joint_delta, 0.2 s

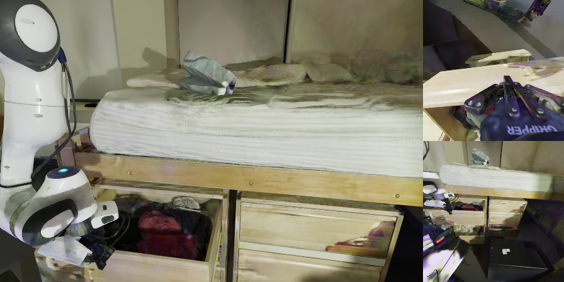R joints 11 30 8 -162 10 201 -11, 350 105 -451, 15 4 -99, -29 96 -1, 0. Camera 70 -501 135, 78 55 -31, 58 -82 0

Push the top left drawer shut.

R492547502541492530498500
